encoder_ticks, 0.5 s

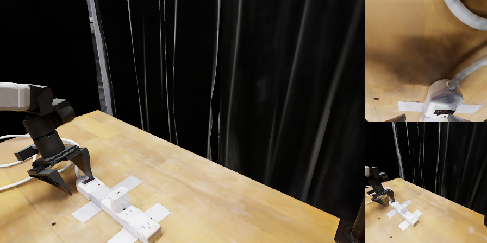R joints 21 152 133 -74 21 -79, 490 84 47, 9 -34 -93, 98 18 3, 66. Camera 278 -422 456, 70 56 -43, 63 -78 1
2291,3780,3567,1211,2281,1154,66

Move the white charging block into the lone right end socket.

2154,3812,3689,1152,2283,1139,66
